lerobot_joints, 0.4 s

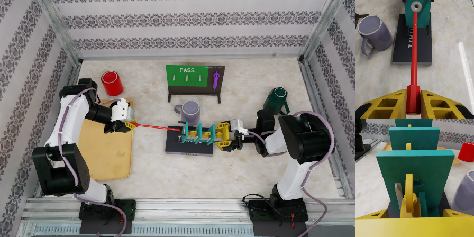R joints 9 105 24 54 -78 -32, 255 -102 93, 4 99 -11, 99 -3 11, 52. L joints 6 84 70 -78 49 102, 252 205 198, 6 -75 -66, -99 3 -12, 12. Camera -185 17 963, 51 3 -86, 1 -100 -3
{"right_j1.pos": 8.7, "right_j2.pos": 104.7, "right_j3.pos": 23.8, "right_j4.pos": 54.4, "right_j5.pos": -78.1, "right_j6.pos": -32.4, "right_grip.pos": 55, "left_j1.pos": 5.8, "left_j2.pos": 84.0, "left_j3.pos": 69.8, "left_j4.pos": -77.5, "left_j5.pos": 49.3, "left_j6.pos": 102.4, "left_grip.pos": 13}

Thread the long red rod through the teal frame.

{"right_j1.pos": 8.7, "right_j2.pos": 104.7, "right_j3.pos": 23.8, "right_j4.pos": 54.4, "right_j5.pos": -78.1, "right_j6.pos": -32.4, "right_grip.pos": 40, "left_j1.pos": 3.4, "left_j2.pos": 82.8, "left_j3.pos": 68.7, "left_j4.pos": -75.1, "left_j5.pos": 49.2, "left_j6.pos": 99.0, "left_grip.pos": 0}
